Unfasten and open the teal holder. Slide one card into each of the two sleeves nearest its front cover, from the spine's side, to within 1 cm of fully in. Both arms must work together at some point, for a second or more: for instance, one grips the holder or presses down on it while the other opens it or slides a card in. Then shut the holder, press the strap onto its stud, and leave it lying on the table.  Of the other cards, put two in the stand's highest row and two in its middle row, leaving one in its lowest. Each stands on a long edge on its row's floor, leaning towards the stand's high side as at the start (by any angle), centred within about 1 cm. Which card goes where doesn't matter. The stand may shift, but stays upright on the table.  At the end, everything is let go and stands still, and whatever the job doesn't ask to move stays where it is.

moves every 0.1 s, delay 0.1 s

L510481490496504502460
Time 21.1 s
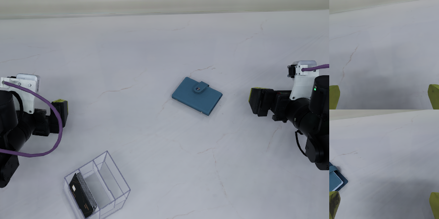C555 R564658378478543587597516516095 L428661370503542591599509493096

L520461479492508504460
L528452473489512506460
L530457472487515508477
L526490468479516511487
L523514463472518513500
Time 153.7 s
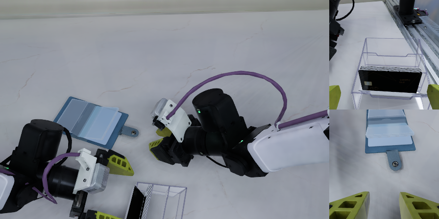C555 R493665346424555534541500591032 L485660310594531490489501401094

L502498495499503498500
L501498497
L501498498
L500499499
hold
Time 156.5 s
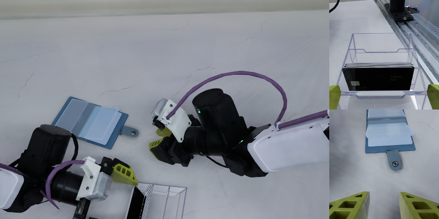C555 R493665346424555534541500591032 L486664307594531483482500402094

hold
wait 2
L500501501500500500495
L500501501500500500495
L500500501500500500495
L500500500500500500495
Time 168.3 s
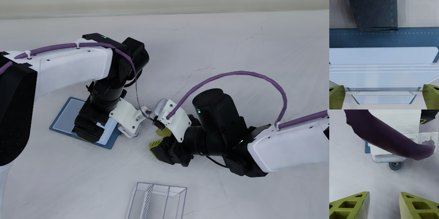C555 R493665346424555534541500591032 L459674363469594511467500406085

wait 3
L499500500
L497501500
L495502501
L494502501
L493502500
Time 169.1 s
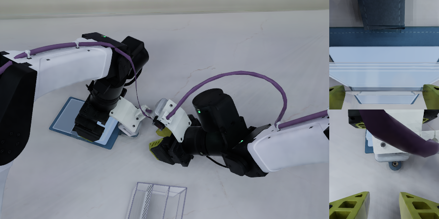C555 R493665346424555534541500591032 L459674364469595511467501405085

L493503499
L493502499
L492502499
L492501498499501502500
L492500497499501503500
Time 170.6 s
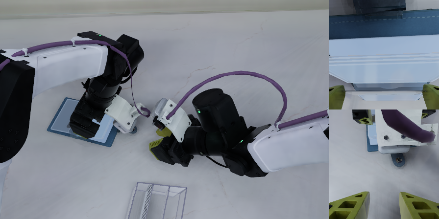C555 R493665346424555534541500591032 L455674367466593513468501405085

L481500500
L484498500499502502500
L486497499
L486497499499502501500
L486497499
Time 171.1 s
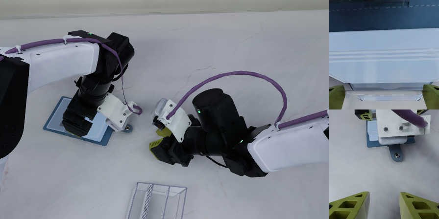C555 R493665346424555534541500591032 L451675368466593512469500405085

L487496499
L489496498
L491495497
L494495495
L495495495
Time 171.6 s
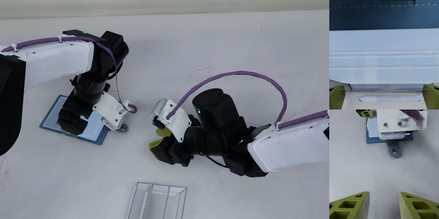C555 R493665346424555534541500591032 L448676369466593512468500405085

L495495495
L495495495
L495495495
L495495496
L497495497
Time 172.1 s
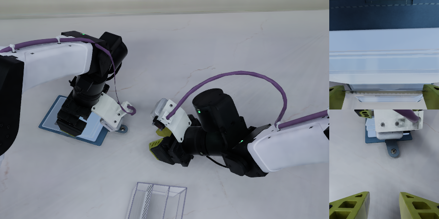C555 R493665346424555534541500591032 L448676368466593512467500405085

L498496498
L499496499
L499497499
L500497499
L500498500
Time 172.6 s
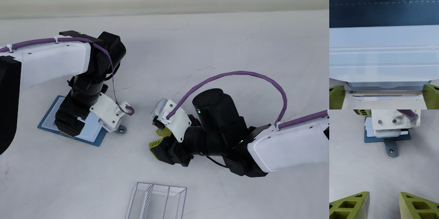C555 R493665346424555534541500591032 L447675368466593511467499406085

hold
hold
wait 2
L500498501501500502500
L499497501502500504500
L496497503502500502500
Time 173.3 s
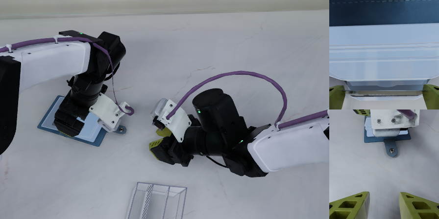C555 R493665346424555534541500591032 L447675367465593511467499406085

L493498505
L492499505
L491500506501500499500
L491501506
L491502506500500498500
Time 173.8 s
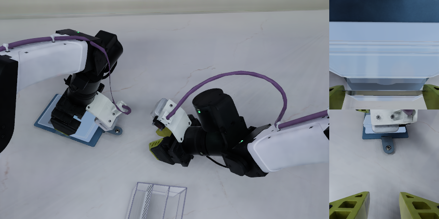C555 R493665346424555534541500591032 L444674368463592511468499405085

L493502506500500497500
L494502506501501496500
L498502505501501496500
L502502504501501496500
L505503504501501496500
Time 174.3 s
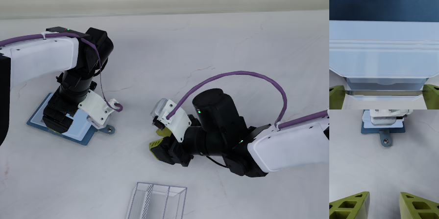C555 R493665346424555534541500591032 L440674369463592510468497405085

L505504504501501496500
L505504504501500496500
L505504504502500496500
L505504504502500497500
L504503503502500497500
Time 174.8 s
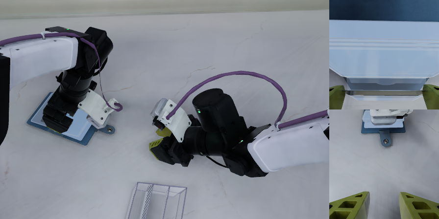C555 R493665346424555534541500591032 L440674369464593510468498405085

L503502502
L502501501
hold
hold
hold
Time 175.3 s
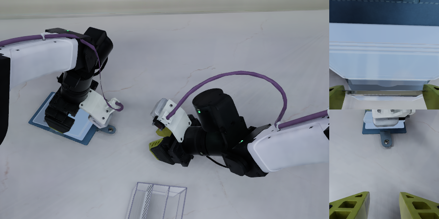C555 R493665346424555534541500591032 L441674370466593512467500405085

hold
L499499500500500503500
L499498500501500505500
L495499501501500504500
L492499503
L489499504500500502500
L487500504
L487500504
L488500504500500501500
L490500504
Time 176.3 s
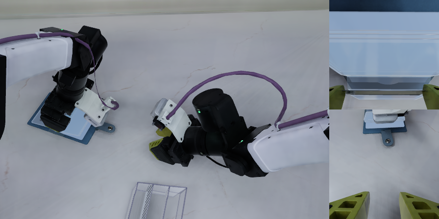C555 R493665346424555534541500591032 L439675371466593511468500405085

L491499504500501500500
L494500503
L497500501
hold
hold
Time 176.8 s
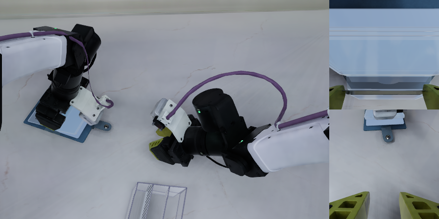C555 R493665346424555534541500591032 L436675372466593512468500405085

hold
hold
R487501507501499501514
R474502515501498501514
R464502522501497502508
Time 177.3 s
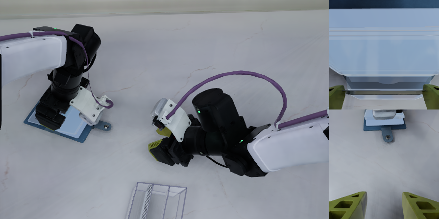C555 R492665347424555534541500591041 L436675372466593512467500406085

R457502523501496502500
R456503520501496502500
R457505517500496502500
R462509514499496501500
R467512511498497500500
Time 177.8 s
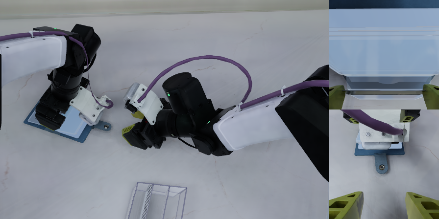C555 R477664357421551533538499593045 L436675372466593512467500406085

R473513508497497499500
R477513504497497499500
R482513501497498499500
R485515499497498499500
R486516497496498498500
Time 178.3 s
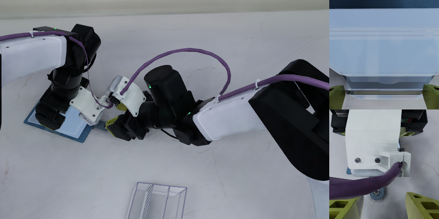C555 R468665362419550532536498593045 L436675372466593512467500406085

R487516498496499498500
R487515498497499499500
R488516498497499499500
R488517498497500499500
R489514499
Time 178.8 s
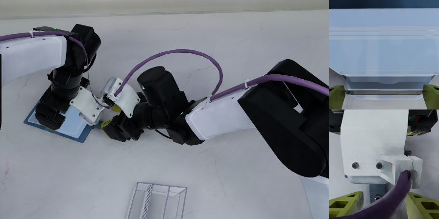C555 R465668363420551531535499594045 L436675372466593512467500406085

R491510498
R493507499
R494507499
R494507499
R494507499
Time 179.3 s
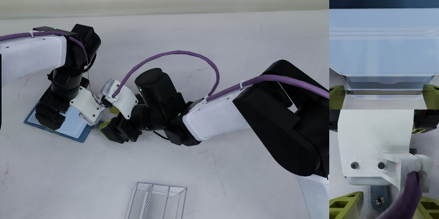C555 R464669362420551530535499594045 L436675372466593512467500406085

R495506499
R497504500
hold
hold
hold
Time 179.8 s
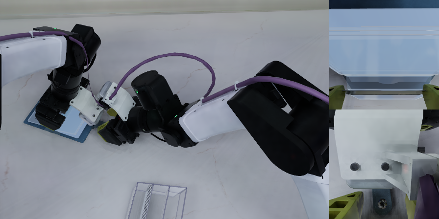C555 R463671362420552530535500594045 L436675372466593512467500406085

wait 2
R499504500500499499500
R498507499
R498509499500498498500
R498510497501498498500
R497509497501497498500
R496509497502497498500
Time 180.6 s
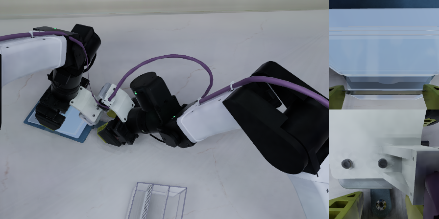C555 R462674362421553529535501594045 L436675372466593512467500406085

R497507498502497498500
R498504498502497498500
R499501498503497499500
R499500498503498499500
R500501498502498499500
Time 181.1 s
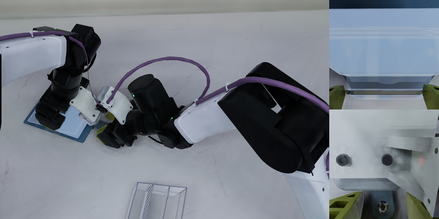C555 R461675362421554528534501594045 L436675372466593512467500406085

R500501498502498499500
hold
hold
hold
hold
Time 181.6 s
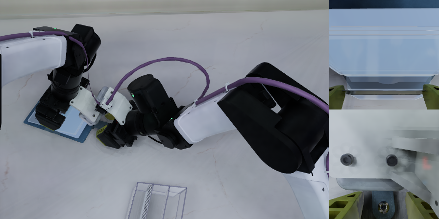C555 R461675362421554528533499594045 L436675372466593512467500406085

hold
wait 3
R500501499499500500495
R500501499499500500495
R500501499499500500490
R500501499499500500490
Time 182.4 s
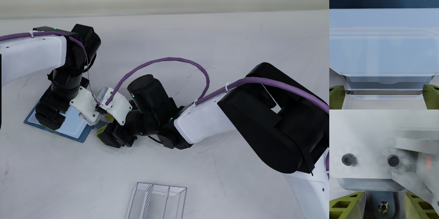C555 R461675362421554528533498595039 L436675372466593512467500406085

R500501499499500500490
R500501499500500500490
R501501499500500500490
R501501499500500500490
R501501499500500500490
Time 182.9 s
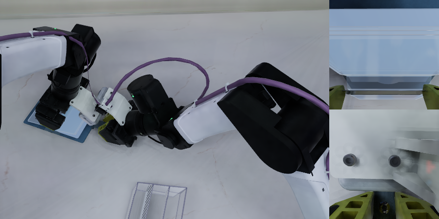C555 R461675362421554528532498595022 L436675372466593512467500406085

R501501500500500500495
R501501500500500500495
R501501500500500500495
R501501500500500500505
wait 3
L499500500
L498500499
L497500498499499500500
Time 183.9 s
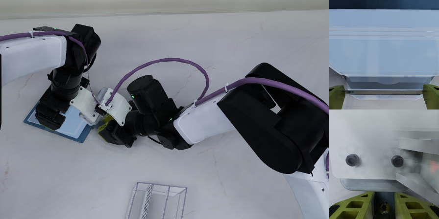C555 R461675362420554528532498595021 L436675372466593512467500406085

L496500497
L495500497
L494501496
L494501497
L495501498
L496501499
L497501499
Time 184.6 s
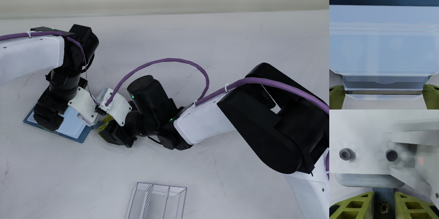C555 R461675361420554528532498595021 L435674371466593511468500405085

L497501499
L497500500
hold
hold
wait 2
L499500500499500501514
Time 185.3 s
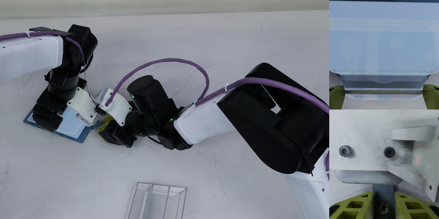C555 R461675361420554528532498595021 L435674371466593511468499405085

L499500500499500501511
L500500500499500501507
hold
hold
L501500502
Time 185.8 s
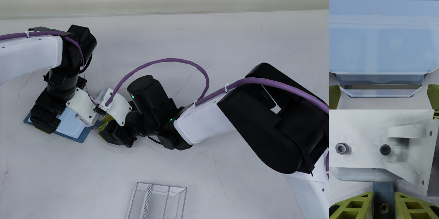C555 R461675361420554528532498595021 L434674370466594510468498405094

L502500502
L501501502
L501501501
L501502500
L501503500
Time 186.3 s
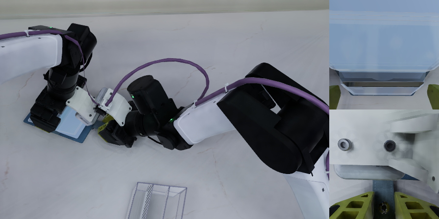C555 R461675361420554528532498595021 L434674371466593510468499405094

L500503500
R504500499 L500492500
R508499497 L500481499
R515499494 L503477497501493497500
R520499490 L506477495502486495500
R526499488 L506483493503479492500
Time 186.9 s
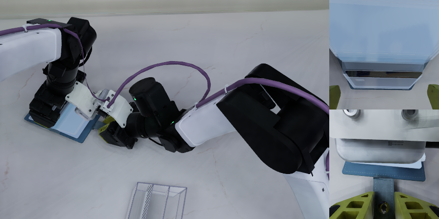C555 R462676361419552529532497595021 L434670372465593510470499405094

R529498488497500497500 L507488493504475489500
R527498490498499497500 L506494493504472488500
R525498491498499497500 L507496493504471487500
R519497493 L505496496505470486500
R515497494 L505498497505470486500
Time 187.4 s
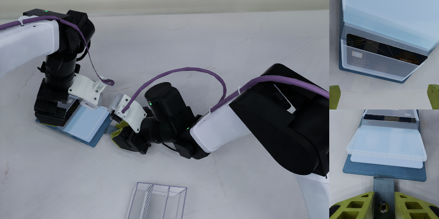C555 R469676358420552528532498595021 L436667370470595506496505400094

R511497495 L506499497505470486500
R509497495 L507498498505470486500
R509497496 L508497498505470485500
R508497496 L508497498506469485500
R508497496 L508497499506469485500
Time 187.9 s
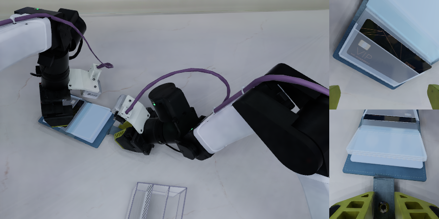C555 R471676357420552528532498595021 L436668370479598503529509405095

R507497497 L508497499507469485500
R504498498 L508496499507470485500
R501498499 L508496500508470485500
R500498500 L509496503509470485500
R499498500 L510496504509470485500
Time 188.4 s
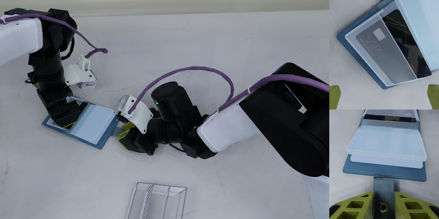C555 R473676357421555527532498595021 L436669368488599501560508420095

R499498500 L510496505509470484500
R499498500 L509496506509469484500
R499498500 L509496506510469484500
R499498500 L509496507510469485500
R499498500 L510497507509476486500
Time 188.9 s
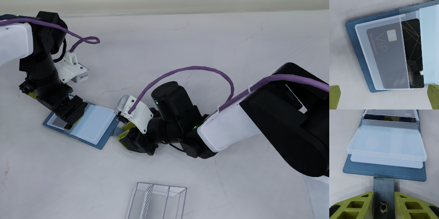C555 R473676357421555527531498595021 L437670367497600505584505445095

R499498500 L511499509508481488500
R499498500 L510501508508486490500
R499498500 L510502507507488491500
R499498500 L509501506507490491500
R499498500 L509497508507493492500
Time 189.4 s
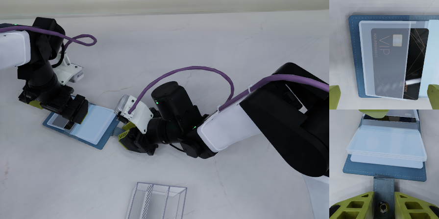C555 R473676357421555527531498595021 L438672367501600508593502462095

R499498500 L509494508507495493500
R499498500 L508492508506497493500
R499498500 L508492507506498494500
R499498500 L507493506506498494500
R499498500 L506494506505498495500
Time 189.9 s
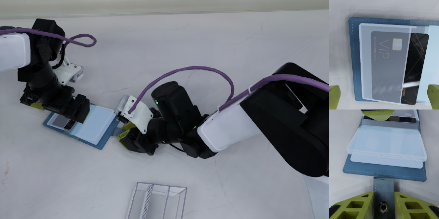C555 R473676357421555527531498595021 L439673367504599510594500466095

R499498500 L504496504503499496500
R498498501 L502499503
R498498501
R498499501
R498498501 L498501499
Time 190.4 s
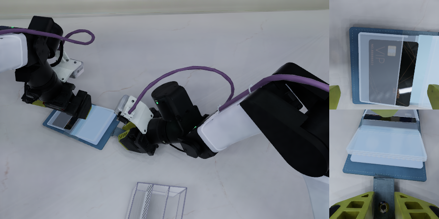C555 R473676356421555527531498595021 L440671369508599514594497467095

R498498501 L499501499
R499498501
R499499501
R499498501
R499498501500500501514 L500506502499503501500
R499498501500500501511 L501512505498507502500
R499490501501500501506 L501516507497508502500
R499481502 L502520508496508503500
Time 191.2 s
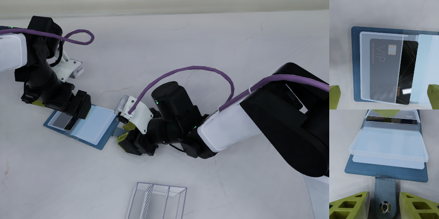C555 R473675356421555526531499595032 L440671369508599514594497466095

R499481502 L501518507497507502500
R493480501500505500500 L501515506497505502500
R489484500500508499500 L501513505498504502500
R488487502499510498500 L501514505498504502500
R485486502500510498500 L501514505497503502500
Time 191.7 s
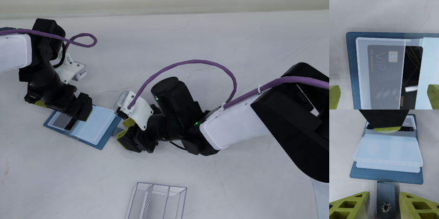C555 R473671355422556527533501594032 L440675370507599511593497462095

R487485505502509499500 L501513504498503501500
R490489507502509499500 L501511505498503501500
R491493507503509499500 L501509505499503501500
R489495506503508499500 L500509504498503501500
R488496505503507500500 L501510504498503501500
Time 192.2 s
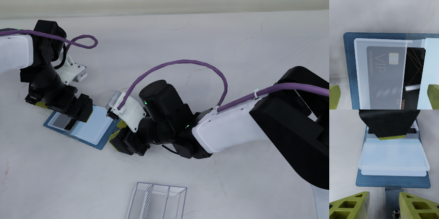C555 R470670354425558531539502592032 L440676370507599510592497462095

R489497506503506500500 L500508503499503501500
R492498507503506500500 L500506501
R493498508503505500500 L500503500
R494499507503504500500 L500502500
R493499507503503500500
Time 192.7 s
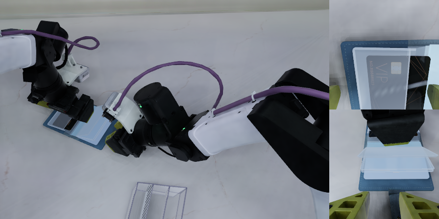C555 R469670353426558533542502591032 L440678371507599510591497460095

R493498507503503500500
R494499505502502500500
R497504503
R500507501
R501508501
